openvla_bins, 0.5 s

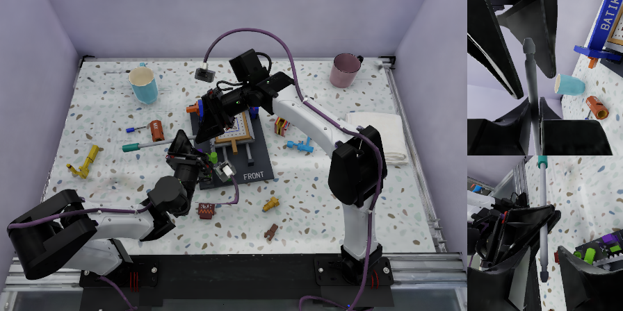R -85 -51 861, -89 38 25, 12 -33 94, 39. L -126 -50 874, 20 -89 40, 21 44 87, 9. Camera 949, 0 -48 -88

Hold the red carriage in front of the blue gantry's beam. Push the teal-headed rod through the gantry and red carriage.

128 128 128 128 128 128 0 128 128 128 128 128 128 112
